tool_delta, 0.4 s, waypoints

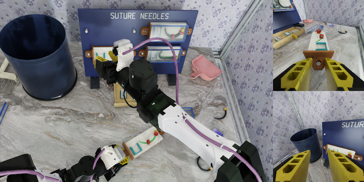R -41 533 438, -62 12 77, 78 18 60, 40. L 36 784 201, 78 34 52, 56 0 -83, 28. Camera 841, 9 85 51, 99 -11 0

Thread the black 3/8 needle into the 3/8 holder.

R451612414464461490492 L500500500500500500486
